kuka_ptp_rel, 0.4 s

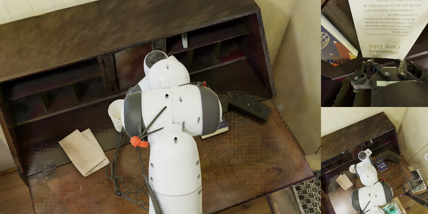R joints -15 38 -1 -110 -15 169 25, 679 -189 10, 32 -15 -93, 44 90 1, 75. Camera -158 84 1198, 53 -17 -83, -32 -95 -1

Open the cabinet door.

PTP_REL {A1 -6.13, A2 -2.48, A3 7.99, A4 -2.22, A5 0.78, A6 -7.71, A7 -10.20}
GRIP(74.1)
